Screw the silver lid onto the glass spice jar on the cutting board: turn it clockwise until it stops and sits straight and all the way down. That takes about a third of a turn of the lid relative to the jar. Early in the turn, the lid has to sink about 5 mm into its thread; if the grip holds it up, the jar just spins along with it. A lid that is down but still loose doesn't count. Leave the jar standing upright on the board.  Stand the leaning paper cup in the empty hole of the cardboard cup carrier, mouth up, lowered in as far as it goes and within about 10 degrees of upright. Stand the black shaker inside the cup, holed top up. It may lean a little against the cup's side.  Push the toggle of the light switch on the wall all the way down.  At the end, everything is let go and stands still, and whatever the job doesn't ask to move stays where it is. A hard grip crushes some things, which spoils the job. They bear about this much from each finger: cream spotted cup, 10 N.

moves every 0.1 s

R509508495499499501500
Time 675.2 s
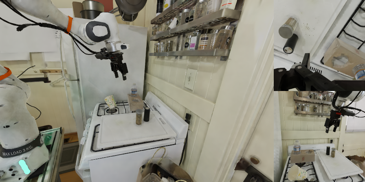C519 R478540419517598512435502576087e369463339

R518515489498498503500
R528523483497497504500
R536528480496496505500
R539528481495496505500
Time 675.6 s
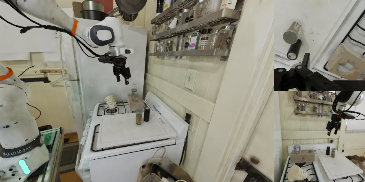C519 R482547414513599510434501575087e374463341

R542527482495496505500
R544526483495496504500
R544524484495495504500
R544525483495495504500
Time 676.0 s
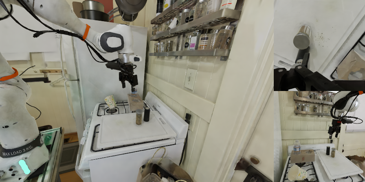C519 R492555408507600507432500573087e384463346

R545525482494495505500
R543525482494495505500
R541529483494495505500
R537531484494496505500
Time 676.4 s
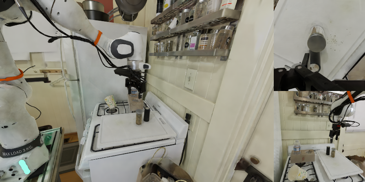C519 R501564403502600503430499571087e394464351

R531528486495496504500
R524527490496497502500
R518523494498497501500
R514520497
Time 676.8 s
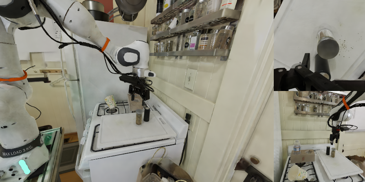C519 R506574400499600500429499570087e402466355

R512517497
R510514498
R509509497
R508507497
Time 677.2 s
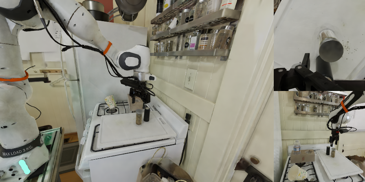C519 R507578400498600500428499570087e405467356

R507507497
R506508497
R506510497
R505511497
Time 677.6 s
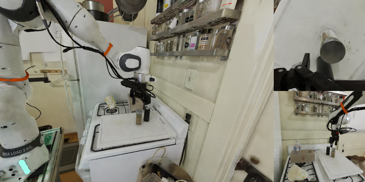C519 R508580400499600500428499570087e406468357

R505508497
R504505497
R504502497
R504501497
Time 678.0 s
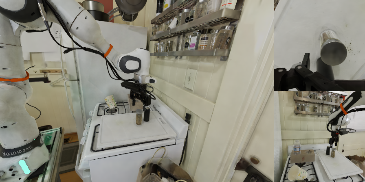C519 R508582400498600499428499570087e406468357

R504501497
R504501497
R503501497
R502501498
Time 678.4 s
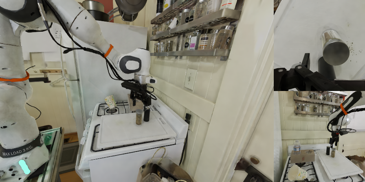C519 R509582399499600500428500569087e407468357

hold
hold
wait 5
R499503501
R499506501
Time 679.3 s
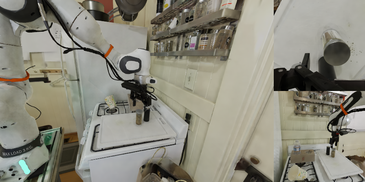C519 R509582399499600500427500569087e407468357

R499508501
R499509500
R500510500
R500510500
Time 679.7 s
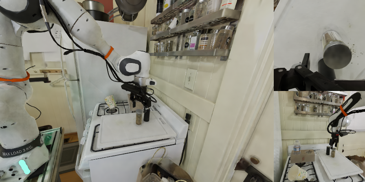C519 R509585400499600500427500568087e408469358

R500507500
R500504500
R500501501500501500460
R500500501500501500460
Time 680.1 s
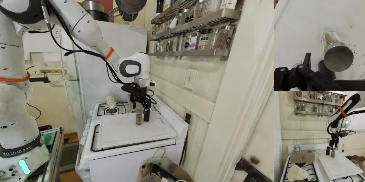C519 R509586399499600499427500568079e408469358

R499499501500501500460
R499499500500501500460
R499499500500501500460
R500499500500501500460
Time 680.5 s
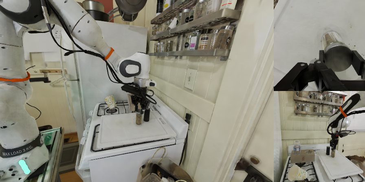C519 R509586400499600499427500568045e408469358

R500499500500501500460
R499499500500501500460
R499499500500501500460
hold
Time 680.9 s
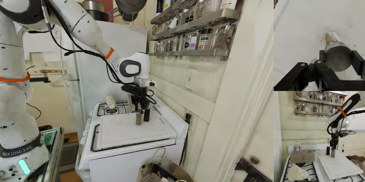C519 R509586400499600499427500569045e408469358

hold
hold
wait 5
R499499500500508500490
R499502500500516500490
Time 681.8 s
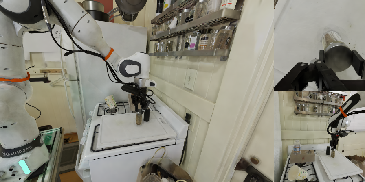C519 R509586400499600500431500572045e408469358

R499505500500532500490
R499508500500544500490
R500510500500559500490
R500512500500566500490
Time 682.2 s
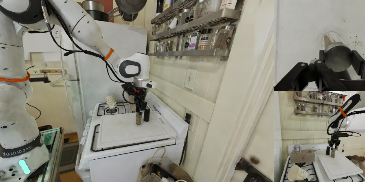C519 R509587399499600500471500596045e408469358

R501512501500551500490
R502512501500555500490
R501514501500560501490
R501517501500549501490
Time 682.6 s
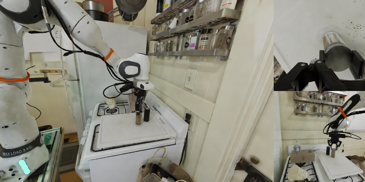C519 R509588399500600500529500596045e408469359

R501518501500554501490
R501520501500562501490
R501522501499569501490
R500523501499553501490
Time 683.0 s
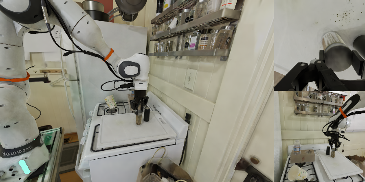C519 R509588398500600501578499562045e408469359

R500524501499556501490
R500525501499562501490
R500526501499569501490
R500526501499562501490
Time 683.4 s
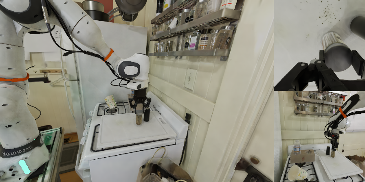C519 R509588398501600501600499504045e407469360

R499528501499553501490
R499528500499534502490
R499528498499527502490e511507513
R499529498499524502490e511507513
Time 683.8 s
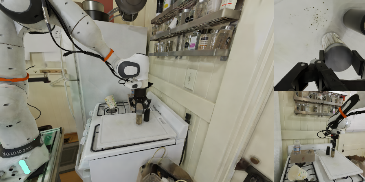C519 R510588398502600502596498472045e407469360

R498530498498514502490
R500500500500500500490
R500500500500500500490
hold
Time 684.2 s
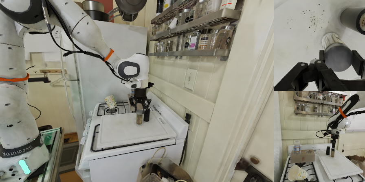C519 R510588398503600502595498469045e407469360

hold
hold
hold
hold
hold
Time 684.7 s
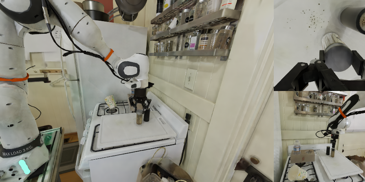C519 R510588398503600502595498469045e407469361

hold
hold
hold
R500500500500499500521
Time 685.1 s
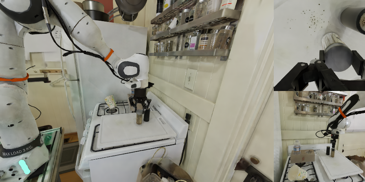C519 R510588398503600502595498469045e407469361

R500500500500499500521
R500500500500499500521
R500500500500499500514
R500500500500500500506
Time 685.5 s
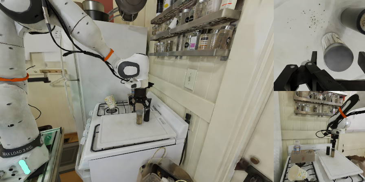C519 R510588398503600502595498469066e407469361

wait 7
R501496500
R501491500
R501479500500500500520
R500467500500500500521
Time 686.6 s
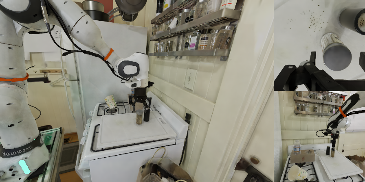C519 R510586399504600503595498469074e406468360

R494459505500498501517
R489454509501496502508
R479466519503490503500
R472478526505484503500
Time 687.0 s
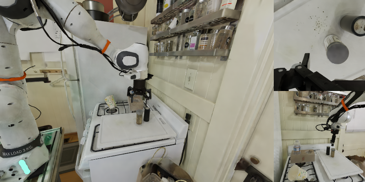C519 R508574403503600507597499474087e401466357

R475491523504485503500
R471499525505484504500
R468503527505483504500
R470503524505485504500
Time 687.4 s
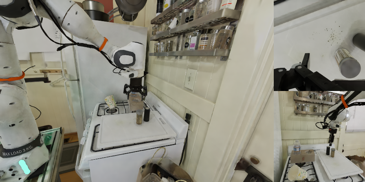C519 R501574412499599513600502490087e399466356

R467502527506484504500
R466501529507482503500
R469501526506484503500
R468501528507484503500
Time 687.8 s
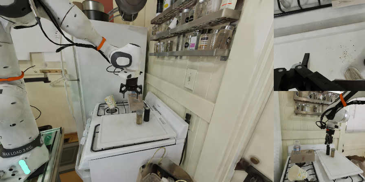C519 R493574421494598520600505507087e398465356

R467501530507483503500
R470501526506484503500
R469502527507483503500
R467502529507482503500
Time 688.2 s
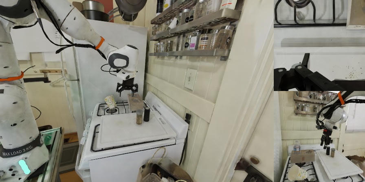C519 R485575431489596526597505524087e397465357

R470502525506484503500
R468502527506483503500
R467503529507482503500
R470503525506484503500
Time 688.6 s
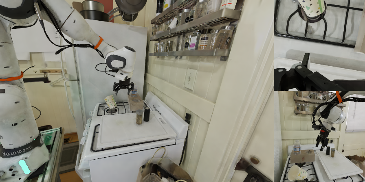C519 R476575441483593531592504540087e396465358

R470504527506483504500
R469505529506482504500
R473506527505484504500
R472507530505483504500
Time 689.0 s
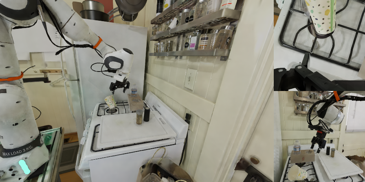C519 R467576449476590535584502554087e396466360

R472507533506481504500
R478506528505484504500
R480510528504486504500
R482512525503488503500
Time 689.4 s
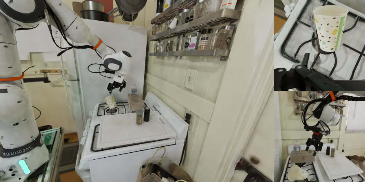C519 R460577457469588536575499566087e397466363

R484513524502490503500
R487516520501493503500
R491516516500496502500
R495516512500497502500
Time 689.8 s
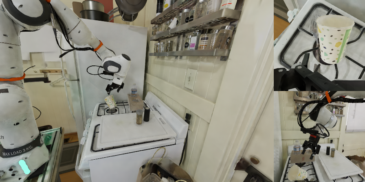C519 R454581462465586536570499571087e398468366

R498515510
R500514510
R500513510
R500513510
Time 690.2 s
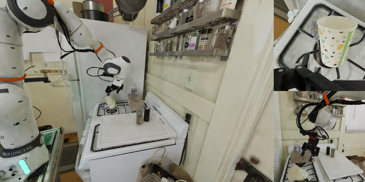C519 R453584463464586536570500572087e399468368

R500512510
R500511509
R501509508
R502507507
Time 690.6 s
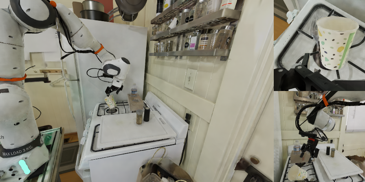C519 R452586464464586536570500572087e400469369

R502505506
R503504506
R503504506
R503504505
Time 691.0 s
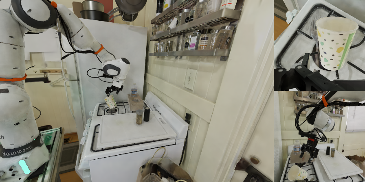C519 R453587465464586536569499572087e400469370

R502503504
R502502502
hold
hold
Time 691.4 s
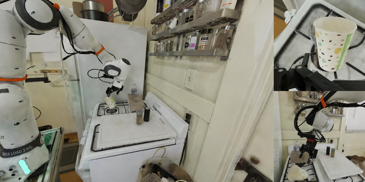C519 R453588466464586535569500572087e401470371

R501499498
R500499498
R499499498
R499499499
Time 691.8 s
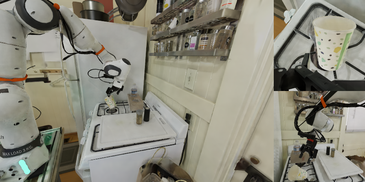C519 R453587466464586536569500572087e401470371

R498499499
R499499499
R499499499
R499499498
R499499498
R499499498
R499499498
R499499499
R499499499
R499499499
R499499499
R497505501
R494511504499501500500
R491521508
R489531512
R489537515
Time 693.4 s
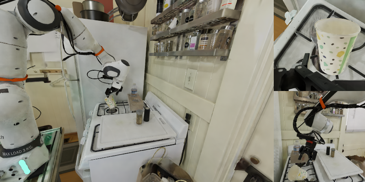C519 R451591467463586535569500572087e401471373

R489540517
R490539516
R492535515
R495528512
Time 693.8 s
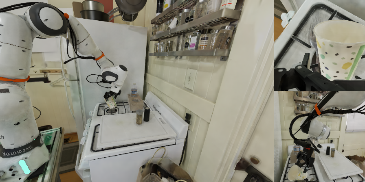C519 R447600470463586534570502571087e403473377

R497524511
R498520510
R499518510
R499517510
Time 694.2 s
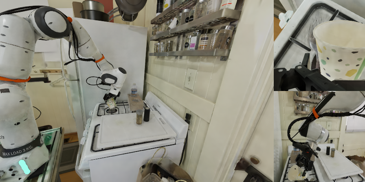C519 R445604472463586534570502571087e404475380

R499516510
R500516510
R500516510
R501515509
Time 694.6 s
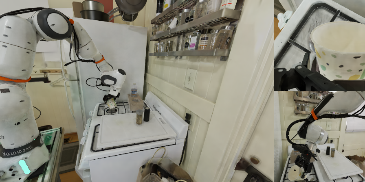C519 R444607472463586534570502571087e405476381

R502512509
R502510508
R503508508
R503507508
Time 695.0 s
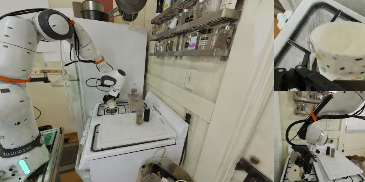C519 R444608473463586534570502571087e405476382

R503507508
R503507507
R503506504
R503503502
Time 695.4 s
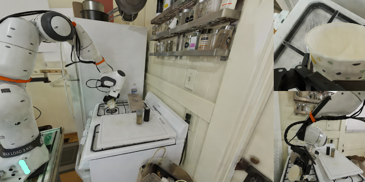C519 R444610475464586535570500571087e406477383

R502501500
R502499499
R500498499
R499498499
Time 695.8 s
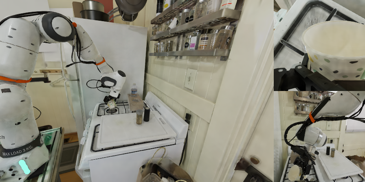C519 R445610475464586535570500571087e406478384

R499498499
R499498499
R499498499
R499498499
R499498499
R499499499
R499499499
R499498499
R499499499
R499499499
R499499499
R499499499
R499499499
R498499499499500500493
R498500499499500500493
R498500498499500500495
R499500498
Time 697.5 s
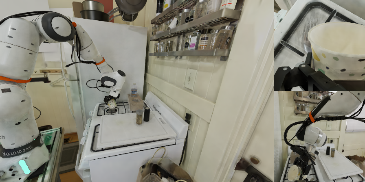C519 R445609475464586535570500572079e406477383

R499500498
R499500498
R499500498
R499500498
R500500498
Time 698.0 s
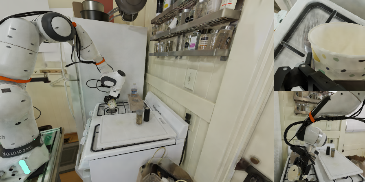C519 R444609475464586535570500571079e405477383

R500500498
R487484509
R474467521
R479453520504506500500
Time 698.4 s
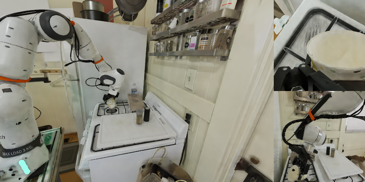C519 R441605478464587535571501571079e403476382

R490446514509512501500
R503445503513518502500
R512448495516521502500
R519453491516522501500
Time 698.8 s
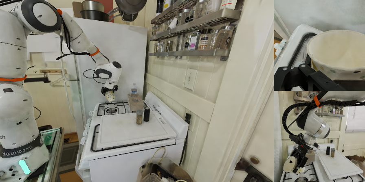C519 R441587480469580552583496556079e396469372

R522457490516522501500
R527463490516521500500
R532469489516521500500
R539476488516521499500
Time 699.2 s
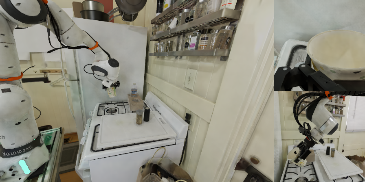C519 R447576478478571567592492538079e392466364

R545481487516522499500
R550484487515522499500
R552486486514522499500
R539492490510515498500
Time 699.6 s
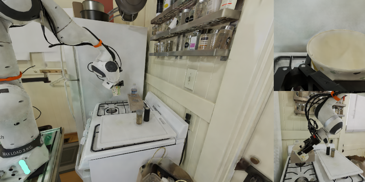C519 R461570474494557582598490514079e392465361

R540494490509516498500
R542495490510517499500
R550496489512520499500
R555498487512521499500
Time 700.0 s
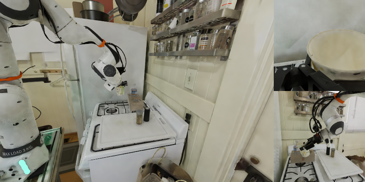C519 R470566472506548587600490498079e393465360

R545503489509516499500
R545508491508514499500
R548510493508514500500
R546511495508513500500
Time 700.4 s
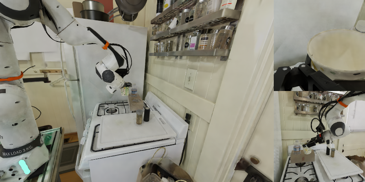C519 R481565468518539590598493483079e395465360

R551513496508514499500
R552514497508515499500
R551515498507514499500
R540515500504510499500
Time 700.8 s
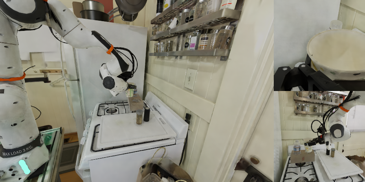C519 R492566466529531590595497471079e399467363

R536515500503509499500
R533513500503509499500
R532513500503509499500
R529513499502508499500
